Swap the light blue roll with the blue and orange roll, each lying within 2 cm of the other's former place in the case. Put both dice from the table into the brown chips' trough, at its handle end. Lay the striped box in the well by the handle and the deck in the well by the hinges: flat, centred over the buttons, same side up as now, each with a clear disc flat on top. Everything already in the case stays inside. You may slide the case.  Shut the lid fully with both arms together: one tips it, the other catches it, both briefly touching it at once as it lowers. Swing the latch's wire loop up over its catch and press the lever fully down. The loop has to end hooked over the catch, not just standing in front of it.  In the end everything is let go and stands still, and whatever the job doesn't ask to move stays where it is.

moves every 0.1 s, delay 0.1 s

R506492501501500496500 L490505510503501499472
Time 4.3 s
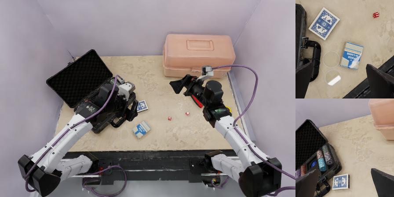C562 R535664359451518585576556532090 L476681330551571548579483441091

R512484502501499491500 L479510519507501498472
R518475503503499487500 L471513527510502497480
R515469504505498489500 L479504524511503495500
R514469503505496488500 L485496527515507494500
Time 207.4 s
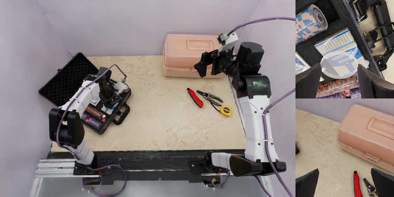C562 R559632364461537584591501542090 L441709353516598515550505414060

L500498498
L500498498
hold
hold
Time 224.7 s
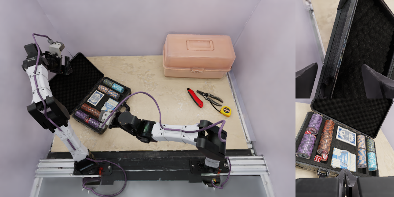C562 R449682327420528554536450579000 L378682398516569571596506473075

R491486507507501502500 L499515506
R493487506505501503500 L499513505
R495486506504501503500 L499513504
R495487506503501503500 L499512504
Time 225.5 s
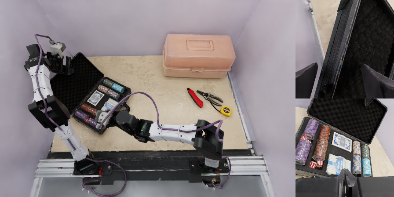C562 R447679329420523555537446576000 L378686399515570570597505474075

hold
L500498500
L500497500
L500497500
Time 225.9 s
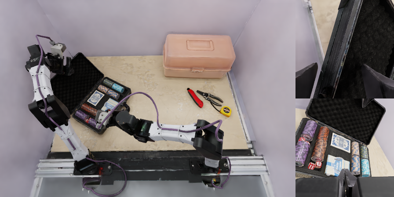C562 R447679329420523556537446575000 L378687399515570570597505475075

L500497500
L500497500
L500497500
L500497500
L500498500
L500498500
R490499504506499498500 L505501500
R481496507512498496500 L510504501
R472494510517498494500 L515497497
R470494510520497492500 L518486493
R470492508521497491500 L523472487
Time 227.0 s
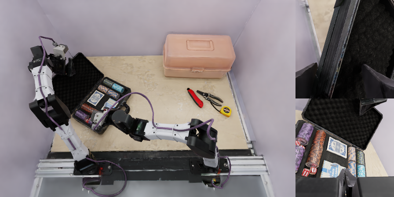C562 R440678333420520557533436569000 L379690400514571569597505475076

R470489507522496491500 L530464482
R471488507523496492500 L536460478
R471489506523496491500 L540461476
R470490506523496491500 L541467474
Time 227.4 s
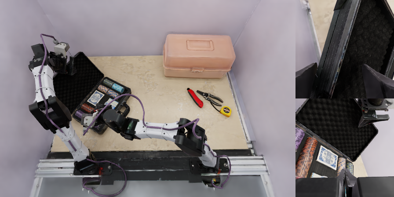C562 R431676336419514557526421555000 L385681398512569571597509476077

R479492503517497493500 L533479478498501497500
R488494499511497496500 L524489482498501496500
R496496496505498497500 L517496487497501496500
R498495495503498499500 L513500488497501496500
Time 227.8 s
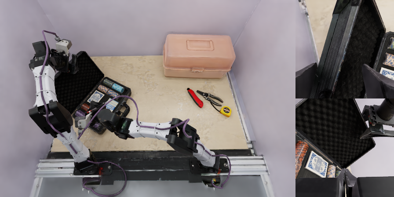C562 R426676338419511557519413545000 L390676395512568572596510475077

R498495495 L513500488496501496500
R498496495 L513500488497501496500
R498497495 L512500489496500496500
R498497496 L511501489496500496500
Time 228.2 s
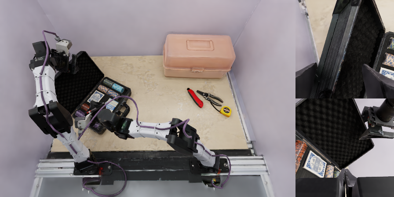C562 R426675338419511557518412544000 L391675394512568572596510475077

R499497497 L508503491496500496500
R500497499 L505506494496500497500
R500497500 L503507495497501498500
R500497500 L503507496497501498500
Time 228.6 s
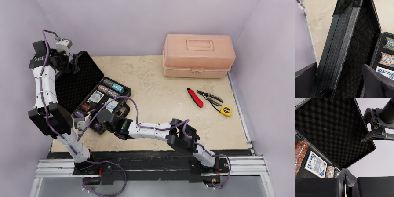C562 R425675337418511557518412544000 L392674394512568572597509475077

R500497500 L503507496497501498500
R500497500 L503507496497501498500
R500497500 L503506496497501498500
R500497500 L503506496497501498500
R500497500 L503506496497501498500
R500497500 L503506496497501498500
R500498500 L503506496497501498500
L503506496497500498500
L502506496497500498500
L502506496497500498500
L502506496497500498500
L503506496497501498500
R508499512 L503506496497501498500
R515499524 L502506496497500498500
R509497530505500498500 L509505491496501498500
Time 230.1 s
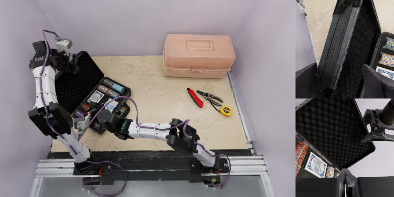C562 R425675337417511555518412544000 L392674394512568572597509475077

R502495533511500496500 L516505486495502497500
R492494525514499495500 L520503484495501497500
R481496515516497494500 L522502483495501497500
R476510509515497492500 L521505484495500497500
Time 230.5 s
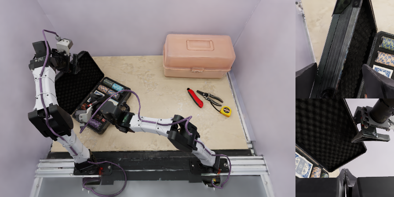C562 R425666346418504557519408534000 L396671391514567573596509473077

R476522508514497489500 L519507485494499498500
R475524506514498488500 L518509487494498498500
R474520504514498488500 L517510488494498498500
R473517502514498489500 L516510490495497499500
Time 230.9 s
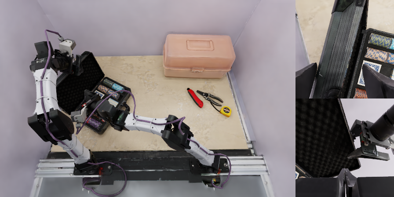C562 R418666349417499555514403520000 L403671385518571568596503472077

R472519499513498488500 L511500497501497502500
R467523494514497486500 L509482503509497506500
R462527491515497484500 L508476506513497508500
R470531492511498485500 L509474508514496509500
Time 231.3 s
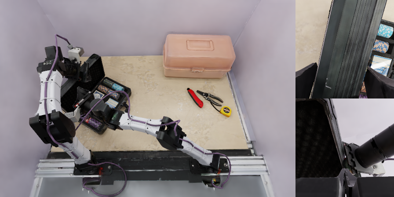C562 R410661348416493553512401505000 L413677376525578558595492470077

R481536495506499486500 L508473509515496510500
R491539498501499487500 L504474512516495511500
R495532502500500490500 L506474511517494508500
R496529502499500493500 L508473510516494506500
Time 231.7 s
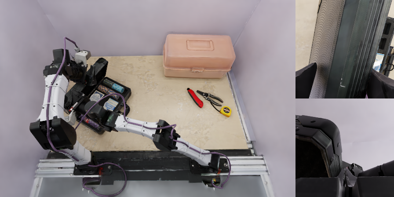C562 R406663346414494551506400499000 L420677372521579558595498468079

R496529503499500493500 L510473509515494504500
R496527502499500494500 L511472509515494502500
R497525502498500495500 L514472507515494500507
R500527501496502492500 L514472507514494499500
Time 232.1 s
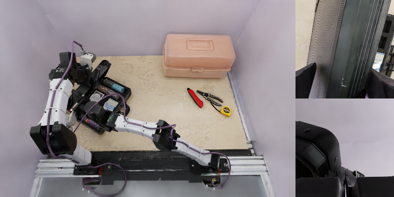C562 R406663346414495551504400497000 L423679370517578560595504468080

R503530499493504488500 L514471507513494497500
R507532498491506485500 L514471507513494496500
R509534496489507482500 L515471506513494495500
R517538492488507481500 L521474503513495495500
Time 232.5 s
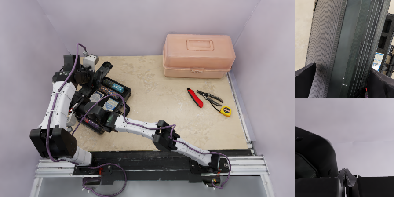C562 R406664346416498554502400498000 L425679369514578561595508469081

R523543488488506482500 L527476499512495494500
R528549485488505483500 L532479496511495493500
R529551484489503485500 L533480495511495492500
R529553484491503487500 L525465500511494490490
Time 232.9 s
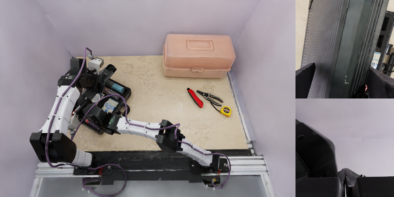C562 R413669342418510556491400505000 L431681365511578562594512468084

R530555483491502488500 L518449505511494489493
R531561483491503488500 L513433509511494488492
R532567482491503486500 L511420512512494488493
R524556487492503488500 L500430523517494496500
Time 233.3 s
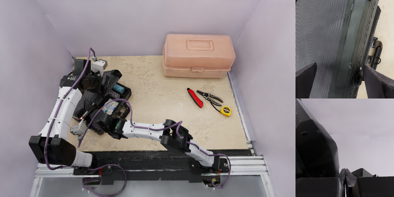C562 R421683337419521555481402510000 L438674359519580557595500469077

R521526490495503495500 L493446528517495501500
R500500500500500500500 L500500500500500500500
R500500500500500500500 L500500500500500500500
R499495500 L499497508504500501500
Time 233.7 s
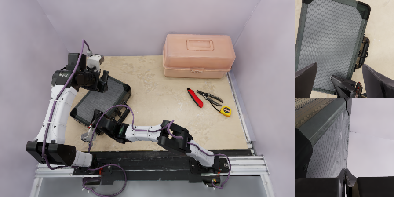C562 R424697335423533554470406514000 L440671352522584549595492470077

R500494501 L495484522512499502500
R499490501 L493479533517498503500
R499487501501501503500 L492478537519498504500
R499487501501501503500 L491477539520498504500
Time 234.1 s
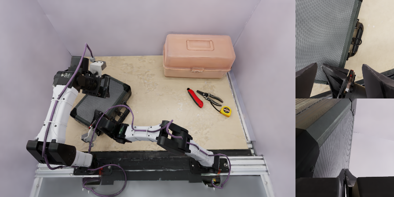C562 R425699335423535554468407515000 L441673348524587543595488470077

R499486501501501504500 L491477540521498505500
R499486501501500504500 L491477540521498505500
R499486501501500503500 L492477539520498504500
R499487501501500503500 L494478536519499503500
